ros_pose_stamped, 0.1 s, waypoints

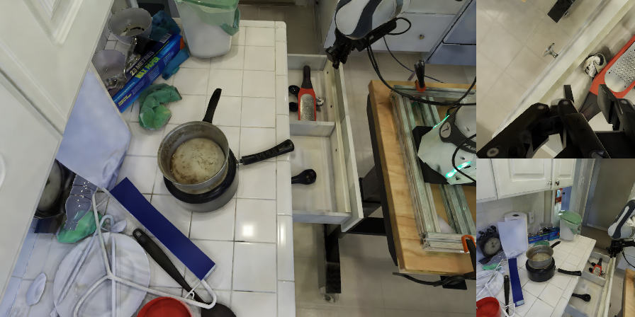R 247 -330 9, -11 0 -99, 75 66 -8, 31. Camera 526 433 755, 3 -46 -89, -100 -7 0
pose: {position: {x: 0.2468, y: -0.3305, z: 0.0094}, orientation: {x: -0.414, y: -0.909, z: 0.022, w: 0.051}}
gripper: {position: 0.0307}

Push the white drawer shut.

pose: {position: {x: 0.2183, y: -0.3215, z: 0.0072}, orientation: {x: -0.284, y: -0.955, z: 0.031, w: 0.082}}
gripper: {position: 0.0000}
